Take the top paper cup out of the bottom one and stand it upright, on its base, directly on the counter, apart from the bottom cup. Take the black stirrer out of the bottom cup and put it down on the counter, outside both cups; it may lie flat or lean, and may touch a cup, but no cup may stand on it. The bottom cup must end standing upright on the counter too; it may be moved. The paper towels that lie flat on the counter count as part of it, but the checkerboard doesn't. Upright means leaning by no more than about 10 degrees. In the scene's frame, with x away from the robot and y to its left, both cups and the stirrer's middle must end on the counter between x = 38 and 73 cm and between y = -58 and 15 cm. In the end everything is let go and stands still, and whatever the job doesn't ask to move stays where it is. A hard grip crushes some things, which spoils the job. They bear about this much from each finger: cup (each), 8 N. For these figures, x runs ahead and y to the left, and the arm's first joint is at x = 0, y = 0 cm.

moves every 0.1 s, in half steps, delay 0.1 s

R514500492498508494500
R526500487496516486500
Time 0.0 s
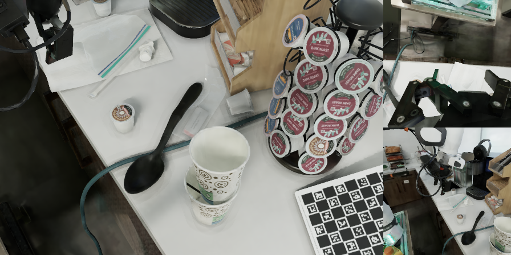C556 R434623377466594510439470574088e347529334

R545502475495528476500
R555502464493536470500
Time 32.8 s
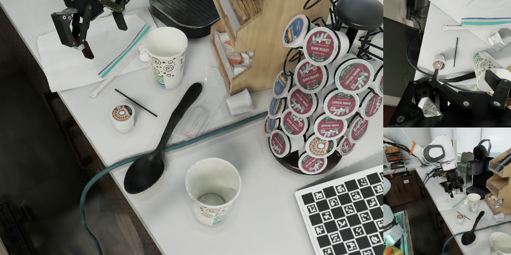C556 R460641392523596483559500581088e349528354

hold
hold
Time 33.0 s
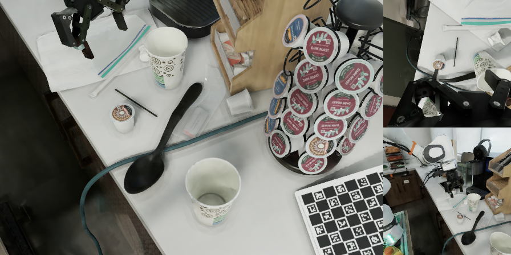C556 R460641392523596483559500581088e349528354

hold
hold
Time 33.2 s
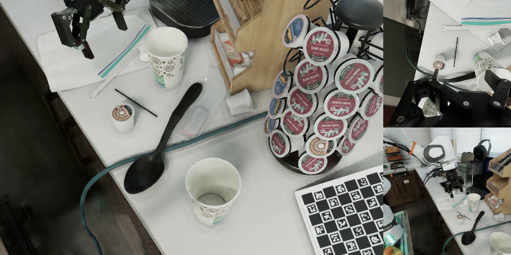C556 R460641392523596483559500581088e349528354

hold
hold
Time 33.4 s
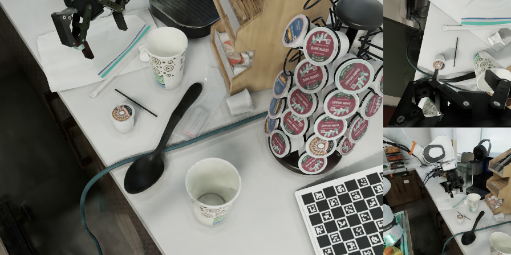C556 R460641392523596483559500581088e349528354

hold
hold
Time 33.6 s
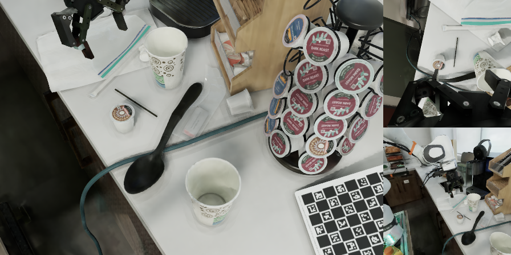C556 R460641392523596483559500581088e349528354

hold
hold
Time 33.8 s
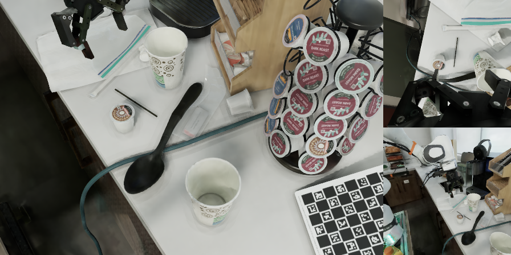C556 R460641392523596483559500581088e349528354

done
